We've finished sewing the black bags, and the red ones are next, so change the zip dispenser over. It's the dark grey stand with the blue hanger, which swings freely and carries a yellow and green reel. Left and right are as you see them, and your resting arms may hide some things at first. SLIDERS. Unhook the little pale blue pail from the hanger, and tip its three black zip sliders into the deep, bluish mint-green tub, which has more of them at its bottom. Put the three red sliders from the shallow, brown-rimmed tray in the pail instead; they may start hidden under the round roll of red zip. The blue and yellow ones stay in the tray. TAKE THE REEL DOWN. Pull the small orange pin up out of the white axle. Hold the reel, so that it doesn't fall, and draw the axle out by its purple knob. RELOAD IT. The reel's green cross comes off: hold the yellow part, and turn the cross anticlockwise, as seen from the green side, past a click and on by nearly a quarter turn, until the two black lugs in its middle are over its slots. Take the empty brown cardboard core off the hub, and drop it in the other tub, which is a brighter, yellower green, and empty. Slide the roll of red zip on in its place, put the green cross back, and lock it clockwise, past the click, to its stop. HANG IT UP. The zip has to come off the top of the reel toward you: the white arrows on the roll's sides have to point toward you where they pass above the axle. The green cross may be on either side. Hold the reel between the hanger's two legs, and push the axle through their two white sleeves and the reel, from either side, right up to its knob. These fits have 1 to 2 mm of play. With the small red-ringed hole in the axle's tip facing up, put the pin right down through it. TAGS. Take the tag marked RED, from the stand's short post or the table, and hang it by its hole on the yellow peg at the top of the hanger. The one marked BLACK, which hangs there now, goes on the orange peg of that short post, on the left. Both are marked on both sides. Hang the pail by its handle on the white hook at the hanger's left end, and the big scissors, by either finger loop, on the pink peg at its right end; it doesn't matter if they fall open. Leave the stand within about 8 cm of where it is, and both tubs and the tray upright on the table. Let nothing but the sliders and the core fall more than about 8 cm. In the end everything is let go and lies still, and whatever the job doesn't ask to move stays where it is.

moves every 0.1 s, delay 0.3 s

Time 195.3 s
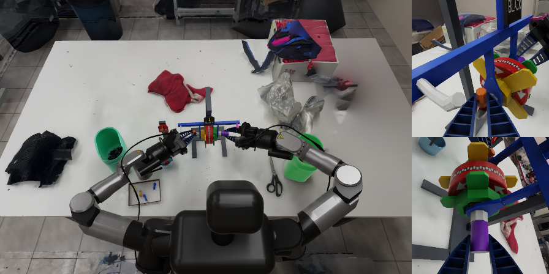C560 R522756406418540540496426567022e619707325 L486750403578513561561505421012e392726308

hold
hold
hold
hold
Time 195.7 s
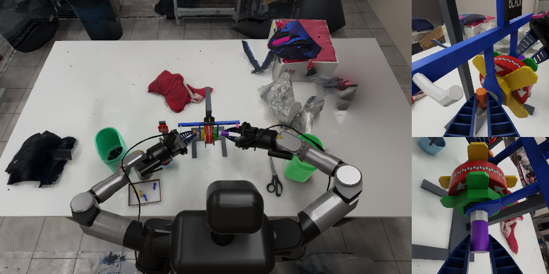C560 R522756406418540540496426567022e619707325 L486751403578512561561505421012e392727308

R500501500500500500515 L500501500500500500514
R500501500500500500515 L500501500500500500513
R500501500500500500513 L500501500500500500510
R502504500
R502504500
R502503500
R501503500
